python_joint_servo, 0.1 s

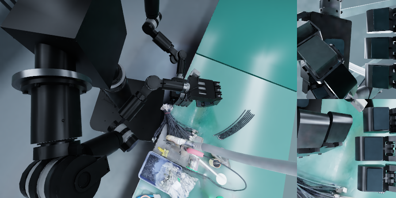R joints 118 -101 -130 -65 114 -57 -114, 470 7 193, -12 0 -99, -84 54 10, 10, tips -111 -70 127, -94 -92 117, -65 -103 116, -43 -122 111. L joints -90 -83 -93 58 -88 -67 101, 458 -7 191, 40 -20 89, -53 -85 5, 26, tips -112 68 129, -96 97 124, -75 118 126, -51 135 118. Torso joints 42. Base. Camera 254 -321 920, -6 31 -95, 98 19 0
right.servo_j([2.052, -1.759, -2.276, -1.140, 1.983, -0.993, -1.992])
right.gripper.move(0.010)
right.move_thumb(-0.111, -0.070, 0.127)
right.move_index(-0.094, -0.092, 0.117)
right.move_middle(-0.065, -0.103, 0.116)
right.move_ring(-0.043, -0.122, 0.111)
left.servo_j([-1.578, -1.445, -1.616, 1.004, -1.539, -1.168, 1.757])
left.gripper.move(0.026)
left.move_thumb(-0.112, 0.068, 0.129)
left.move_index(-0.096, 0.097, 0.124)
left.move_middle(-0.075, 0.118, 0.126)
left.move_ring(-0.051, 0.135, 0.118)
torso.move(0.042)
base.move(0.000, 0.000, 0.000)

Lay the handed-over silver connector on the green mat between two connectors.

right.move_index(-0.094, -0.092, 0.118)
left.servo_j([-1.584, -1.426, -1.601, 1.032, -1.526, -1.188, 1.669])
left.gripper.move(0.025)
left.move_index(-0.097, 0.097, 0.125)
left.move_middle(-0.074, 0.118, 0.126)
